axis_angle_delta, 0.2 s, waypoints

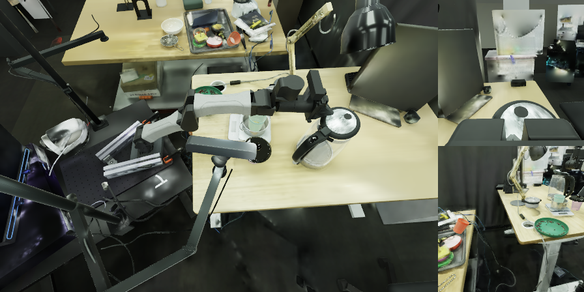R 720 -60 266, 100 -9 -3, -9 -100 0, 0. Camera 318 -453 831, 3 46 -89, 100 -6 0

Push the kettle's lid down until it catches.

position: 0.1 0.3 -0.8; rotation: 0.20 0.71 0.68 1.2
